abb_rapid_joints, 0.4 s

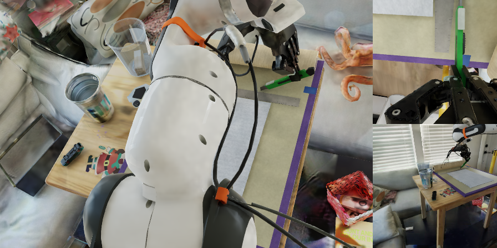R joints -8 38 -3 -59 -19 89 93, 678 -220 84, -19 -32 -93, 97 -23 -12, 8. Camera 151 -179 724, 51 26 -82, 13 -97 -22
MoveAbsJ [-8.2,38.2,-3.4,-58.6,-18.9,89.5,92.7], vmax, fine, tool0;
g_MoveTo 7.7;

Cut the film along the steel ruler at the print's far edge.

MoveAbsJ [-8.6,38.7,-3.5,-57.9,-18.8,89.3,92.2], vmax, fine, tool0;
g_MoveTo 0.4;
